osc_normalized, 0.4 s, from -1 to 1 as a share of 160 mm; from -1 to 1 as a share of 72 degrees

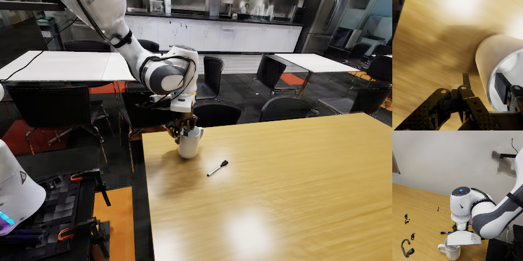R 538 87 103, 0 0 -100, 93 36 0, 38. Camera 350 -480 578, 33 74 -58, 94 -34 9

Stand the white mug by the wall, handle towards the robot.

[0.002, 0.002, -0.002, 0.000, -0.003, 0.000, 1.00]
